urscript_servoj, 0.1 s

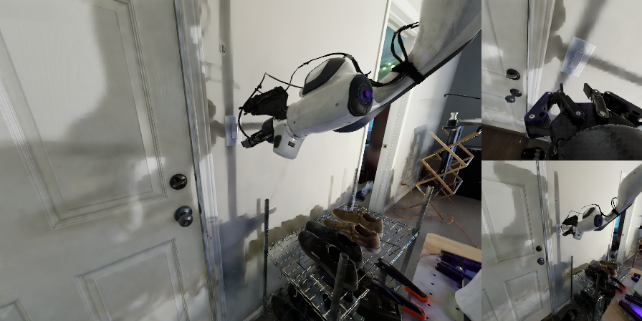R joints 30 -13 -4 -140 -120 148 -65, 571 214 400, 95 -4 -32, 6 -95 31, 54. Camera 142 553 476, 79 -55 -26, -57 -82 -4
servoj([0.5247, -0.2274, -0.0748, -2.4370, -2.0968, 2.5898, -1.1354])
rq_move(97)

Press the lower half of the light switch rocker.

servoj([0.5353, -0.3129, -0.0378, -2.5270, -2.0218, 2.5280, -1.1852])
rq_move(0)
